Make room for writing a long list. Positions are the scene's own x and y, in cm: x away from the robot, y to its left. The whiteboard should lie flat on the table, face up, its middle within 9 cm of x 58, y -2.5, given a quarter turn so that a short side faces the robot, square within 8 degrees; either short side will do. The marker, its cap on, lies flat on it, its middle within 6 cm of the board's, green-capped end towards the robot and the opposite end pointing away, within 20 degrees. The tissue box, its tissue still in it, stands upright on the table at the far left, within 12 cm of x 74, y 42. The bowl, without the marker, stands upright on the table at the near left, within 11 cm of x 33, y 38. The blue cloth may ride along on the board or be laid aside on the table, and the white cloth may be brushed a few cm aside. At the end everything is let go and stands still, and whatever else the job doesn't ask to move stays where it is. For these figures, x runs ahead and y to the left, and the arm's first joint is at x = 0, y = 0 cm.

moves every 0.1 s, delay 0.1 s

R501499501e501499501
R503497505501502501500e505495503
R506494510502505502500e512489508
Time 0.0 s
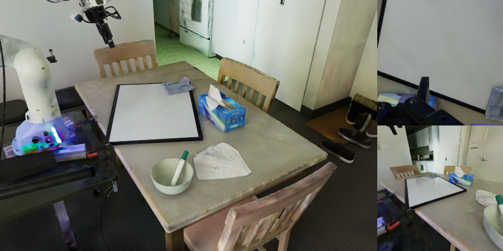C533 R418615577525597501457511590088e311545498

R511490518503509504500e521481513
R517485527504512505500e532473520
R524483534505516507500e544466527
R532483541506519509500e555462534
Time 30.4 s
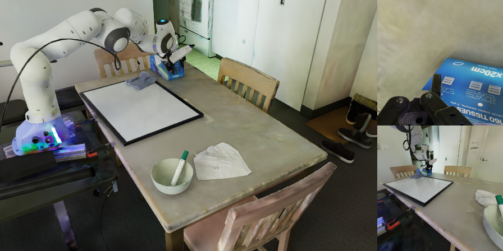C533 R485693695520593532422535448069e416595576

R516490472498504500500
R516489470498504500500
R512473463498503500488
R504458459498502500488
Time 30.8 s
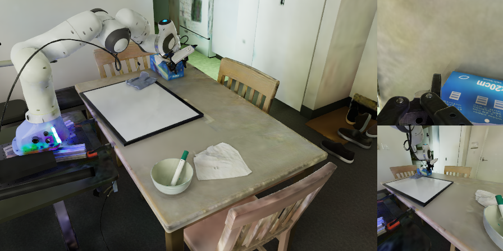C533 R491691690522592531421536450066e417593574

R495450460498501500477
R490447460498500501486
R487462467497500501487
R486479473497500501500
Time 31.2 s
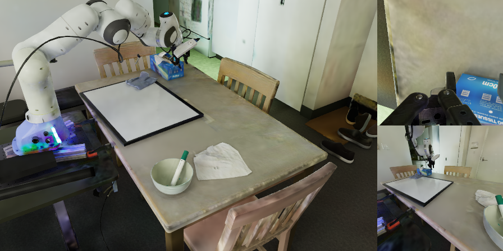C533 R493677684523592532421537451043e419584569

R486494478497500502500
R487501483497501502500
R490501485498501502500
R493499486
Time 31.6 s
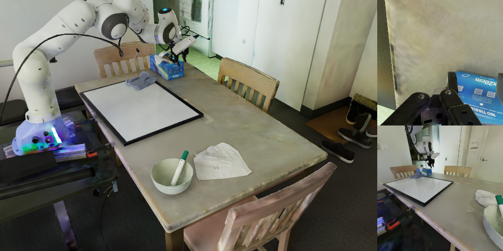C533 R491676681522592531422536449043e418578566

R494497488
R493499491
R493501495
R493503499
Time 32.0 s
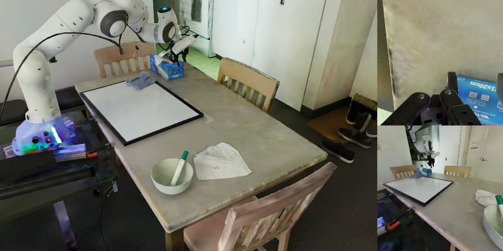C533 R490675678522593530421535449043e418576565

R496503501
R499502502
R502501502
R503500502
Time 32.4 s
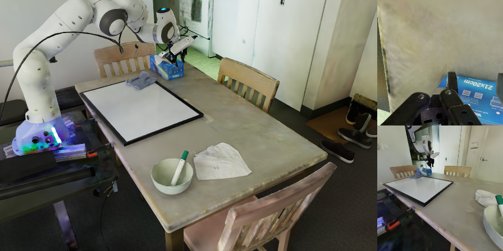C533 R489675678521593530420534450043e418575564

R503500502
R503500502
R503500502
R502500502
R502500502
R502500502
R502501502
R502501502
R501502502
R501502501
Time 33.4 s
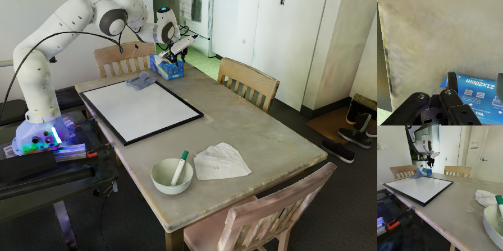C533 R489675678522593530420535450043e418575564

R500503501
R500503501
R500502501
hold
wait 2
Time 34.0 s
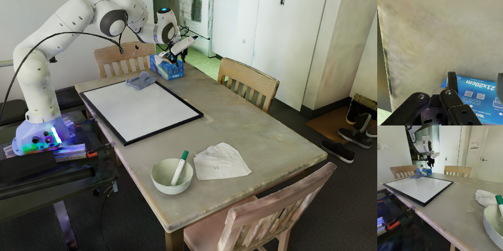C533 R490675678521593530420534451043e418575564

hold
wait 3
R501505492497500501500e500499500
R503516474492500504500e499499500
R503530449484500508500e499498500
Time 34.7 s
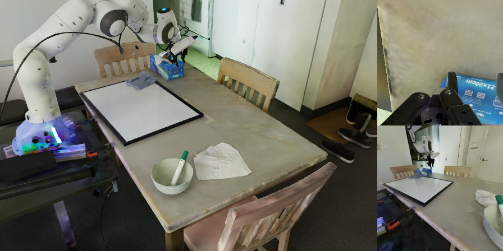C533 R489677677521594528420533450043e418576565

R500539425477499513500e498496499
R494539409474498518500e498494499
R486531404475497521500e497492498
R479519410478497523500e495489498
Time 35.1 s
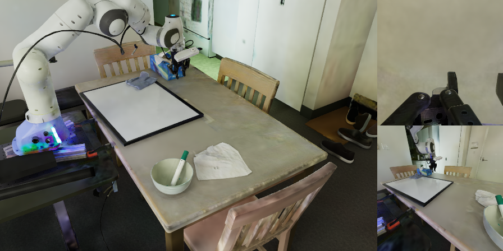C533 R488692649501600502417502445043e418576564

R476507425483497521500e495488498
R478498447489497516500e494488499
R484493470494498509500e494488499
R489491485497498505500
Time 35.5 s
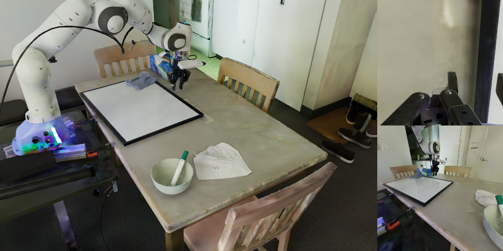C533 R484695634486599491419483444043e418576564

R491492491498499502500
R493492493
R494493492
R494493491
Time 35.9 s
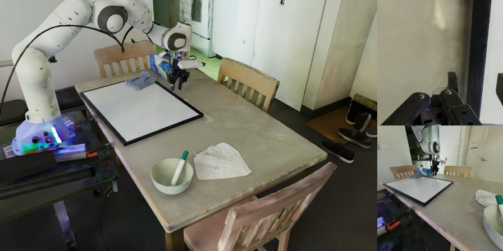C533 R484694634485598490419482444043e418575564

R495494492
R495495493
R496497495
R497499497
